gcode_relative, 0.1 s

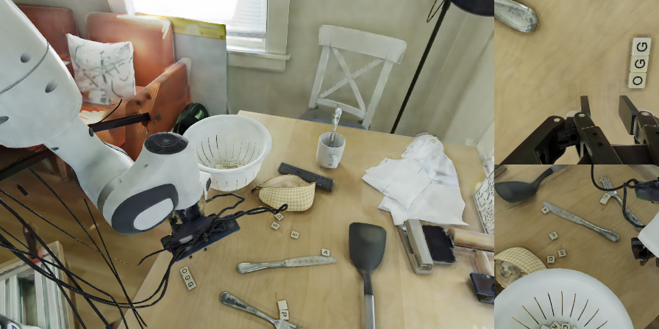R 400 44 46, 1 1 -100, -100 -1 -1, 35. Camera 322 -340 686, 37 62 -69, 86 -51 -1

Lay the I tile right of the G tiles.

G91 G1 X27.7 Y4.3 Z1.8 A0.5 B0.0 C0.3 S34.7
